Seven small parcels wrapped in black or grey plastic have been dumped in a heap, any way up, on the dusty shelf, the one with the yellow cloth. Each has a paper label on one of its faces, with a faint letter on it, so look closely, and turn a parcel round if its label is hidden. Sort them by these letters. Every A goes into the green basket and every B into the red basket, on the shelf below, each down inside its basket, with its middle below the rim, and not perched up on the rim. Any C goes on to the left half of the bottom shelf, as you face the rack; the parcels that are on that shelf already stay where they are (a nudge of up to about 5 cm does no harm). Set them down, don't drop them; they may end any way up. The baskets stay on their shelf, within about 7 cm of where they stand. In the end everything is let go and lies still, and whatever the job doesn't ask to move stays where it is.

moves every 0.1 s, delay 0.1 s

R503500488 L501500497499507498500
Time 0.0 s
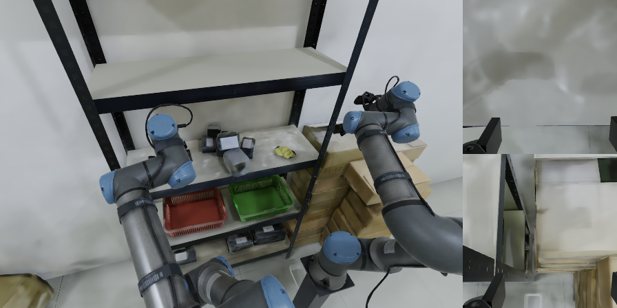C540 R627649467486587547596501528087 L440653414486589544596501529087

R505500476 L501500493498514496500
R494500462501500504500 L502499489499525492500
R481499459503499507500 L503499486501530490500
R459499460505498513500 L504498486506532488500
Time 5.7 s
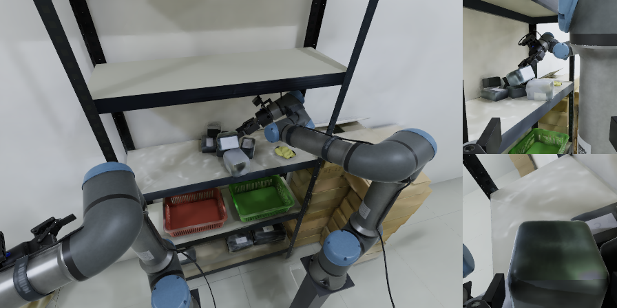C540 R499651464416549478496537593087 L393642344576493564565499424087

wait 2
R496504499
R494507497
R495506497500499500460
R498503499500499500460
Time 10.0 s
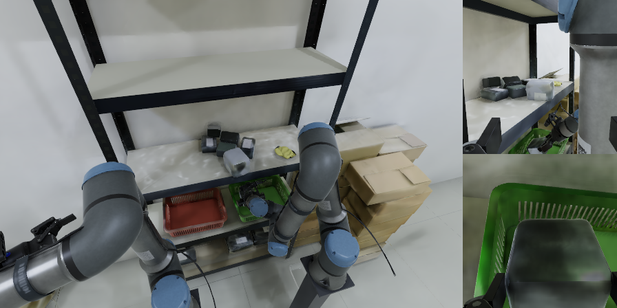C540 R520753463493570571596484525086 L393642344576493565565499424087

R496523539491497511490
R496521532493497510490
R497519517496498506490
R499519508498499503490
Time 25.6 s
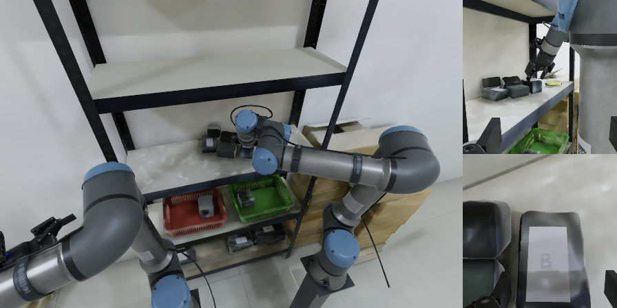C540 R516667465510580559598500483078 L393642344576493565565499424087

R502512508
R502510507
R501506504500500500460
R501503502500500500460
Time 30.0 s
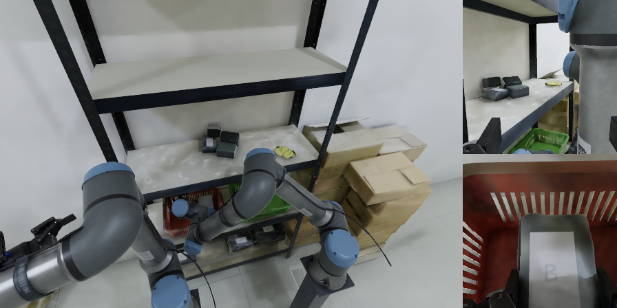C540 R429773453485580558597500525064 L393642344576493565565499424087

R499507501
R499503500
hold
hold
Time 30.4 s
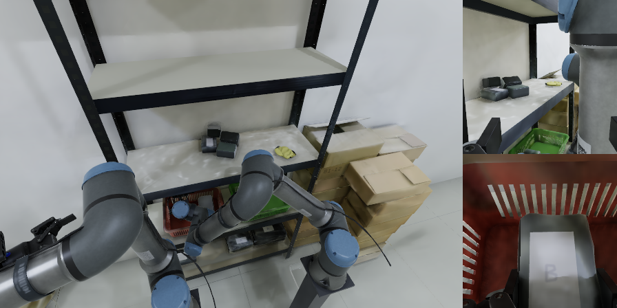C540 R429775453485580558597500525064 L393642344576493565565499424087

hold
R500500500500500500514
R500500500500500500513
R501491495500500500513
R502482491500500500510
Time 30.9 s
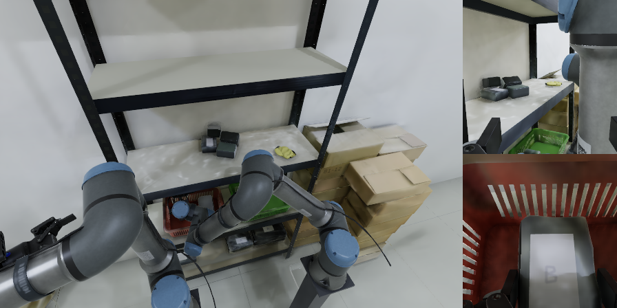C540 R429774453485580558597500525077 L393642344576493565565499424087

R512469481503500501500
R520462475506501501500
R532457466511500500500
R539455462514500497500
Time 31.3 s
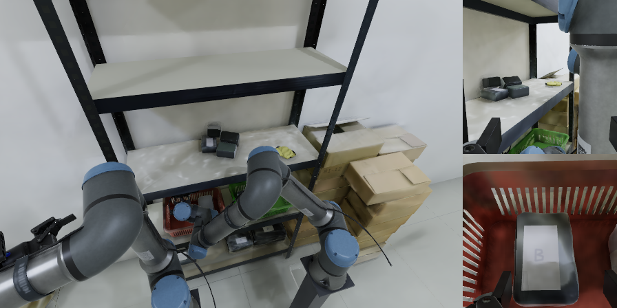C540 R435762444485576563597499524077 L393642344576493565565499424087

R544454460516498496510
R544453461515497497510
R542451464509497499510
R541448466504497501500
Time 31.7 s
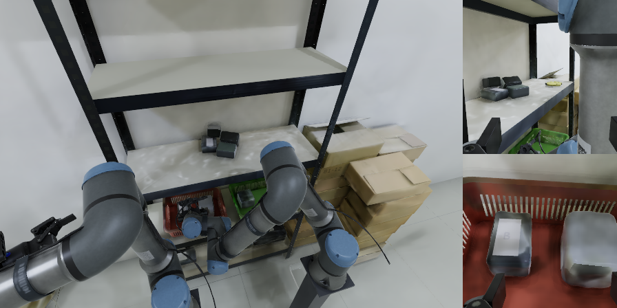C540 R452745430486564576596490526087 L393642344576493565565499424087

R539444471494498503500
R538442474488498504500
R537440479479498506500
R536439482476497506500
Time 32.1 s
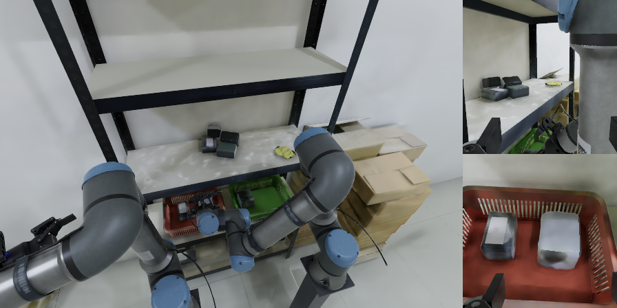C540 R466724420481572566596498529087 L393642344576493565565499424087

R536437487472496507500
R535437488472496508500
R533435492472498510500
R531436495473499511500
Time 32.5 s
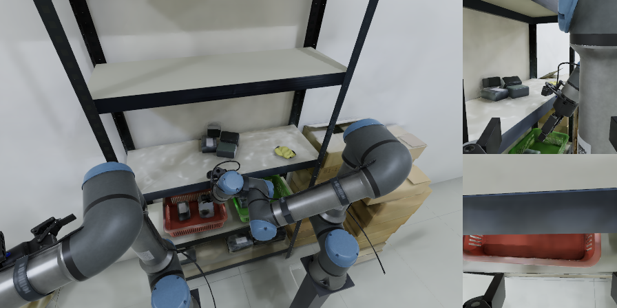C540 R479701415471589535593518531087 L393642344576493565565499424087

R529437501476500512500
R528440505479501513500
R527444514484499513500
R527446520488496512500
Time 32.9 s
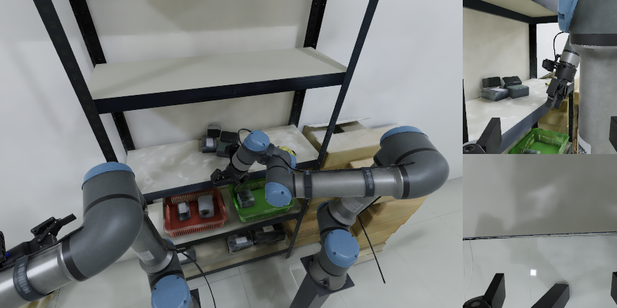C540 R489679417457590510589540522087 L393642344576493565565499424087

R526457534499487512500
R525465543507480512500
R523478553516475511500
R521484555519474510500
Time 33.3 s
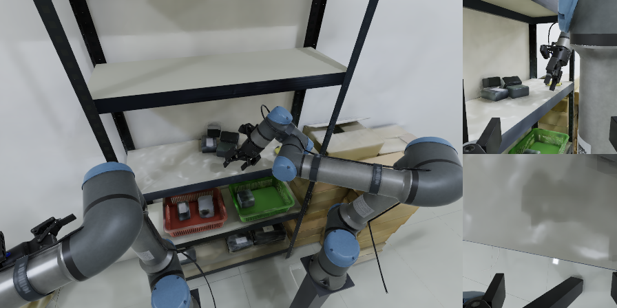C540 R498666432443582502575551542087 L393642344576493565565499424087

R520489558524474508500
R520489559526474507500
R520489559528474505500
R520489560528474504500
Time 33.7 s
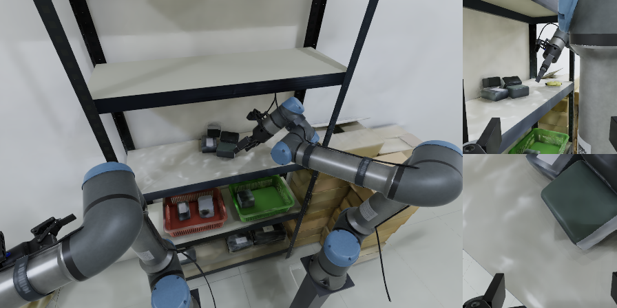C540 R505662454434575506550537578087 L393642344576493565565499424087

R520487557528476501500
R520486555527478500500
R516488542522483499500
R512491532516487498500
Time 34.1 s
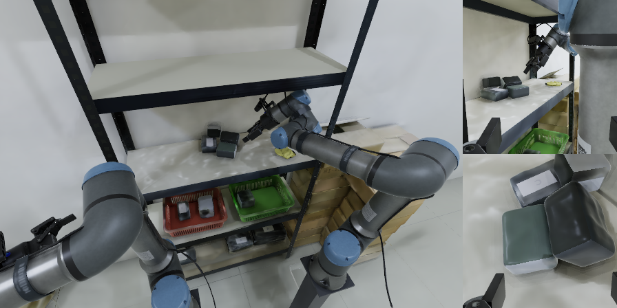C540 R512657474430571511524507597087 L393642344576493565565499424087

R506495515508494499500
R503498506503498499500
hold
hold
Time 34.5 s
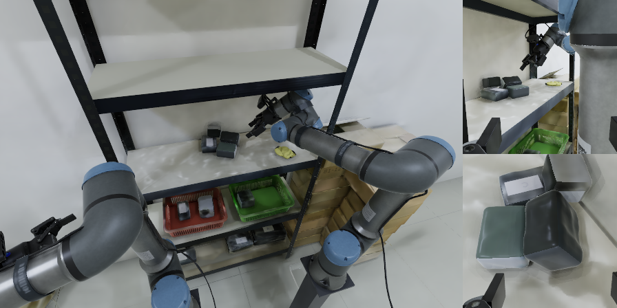C540 R513656478431571513518500598087 L393642344576493565565499424087

hold
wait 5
R490506502
R480512505
R471517506
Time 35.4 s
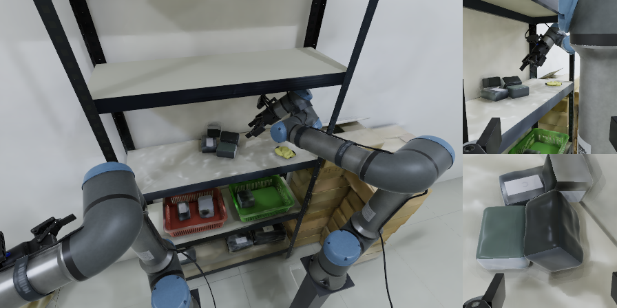C540 R510658478431571513518500598087 L393642344576493565565499424087

R471518506
R473516505
R477515505
R482511505
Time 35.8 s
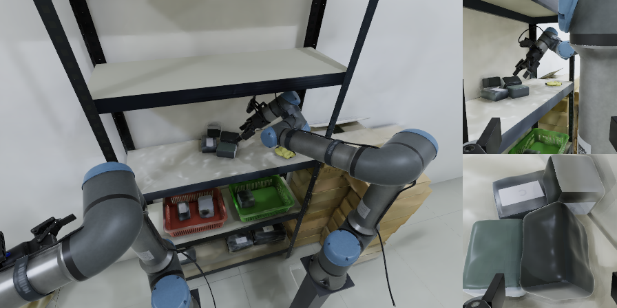C540 R501664480431571513518500598087 L393642344576493565565499424087

R486508505
R491504506
R493503507
R497501509
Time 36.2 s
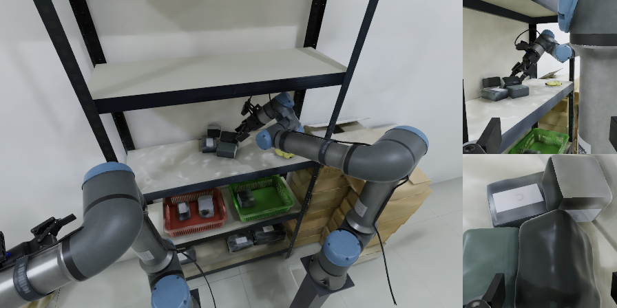C540 R497666482431571513518500598087 L393642344576493565565499424087

R500501511
R502500512
R502501511
R503502510
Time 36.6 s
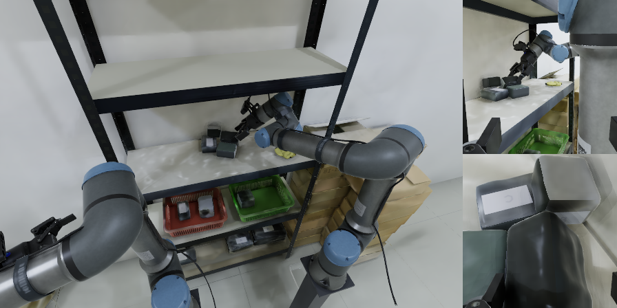C540 R497667485431571513519500598087 L393642344576493565565499424087

R504504510
R503503507
R501501504
R499499501
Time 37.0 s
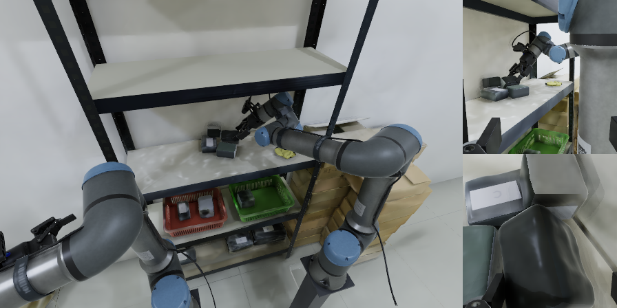C540 R498668487431571513519500598087 L393642344576493565565499424087

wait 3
R501500500508498500500
R502501500515496499500
R503503498522493498494
R503502498524493497494
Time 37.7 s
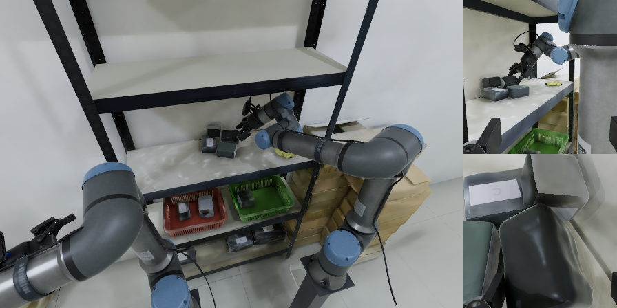C540 R498668488431569521514485598087 L393642344576493565565499424087

R503502497525493497489
R503502498525493497494
R502502497523493497489
R502502497522493498493
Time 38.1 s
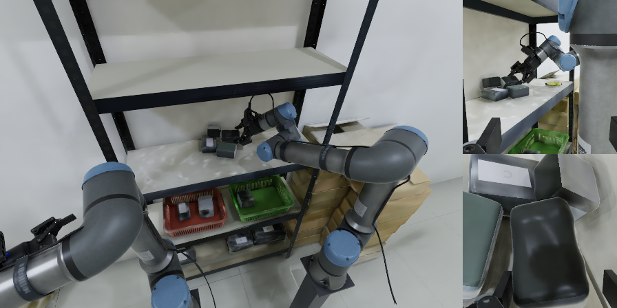C540 R499669487430562535504454589076 L393642344576493565565499424087

R502501497517495498488
R502502498513496499493
R501501498506499499460
R501501498502500500460
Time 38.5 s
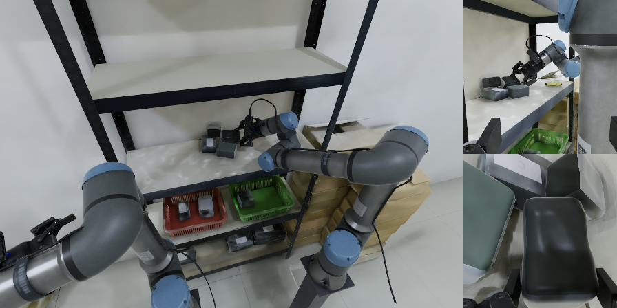C540 R500669487429556542499439579063 L393642344576493565565499424087

R501501498499500500460
R501501499500500500460
R501501499500500500460
R500501500500500499460
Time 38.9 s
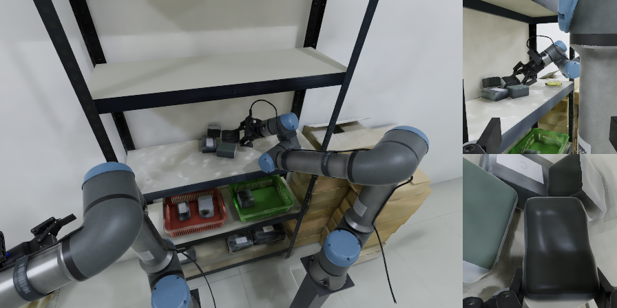C540 R500669486429556542499439579057 L393642344576493565565499424087

hold
hold
hold
hold
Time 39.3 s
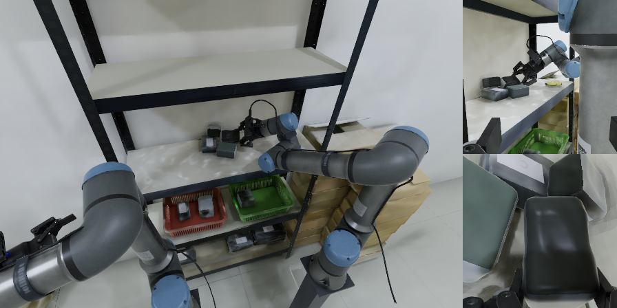C540 R500669486429557542499439580057 L393642344576493565565499424087

R506493499
R511485498500500501490
R511470488501502501490
R507461478502504501490
R493458461501504500490
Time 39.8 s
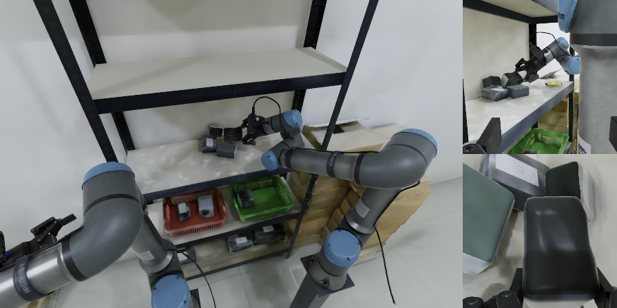C540 R503660482430556544501439579057 L393642344576493565565499424087

R482463451499502500490
R469470444497499499490
R465474444497497499490
R461478444497496498490
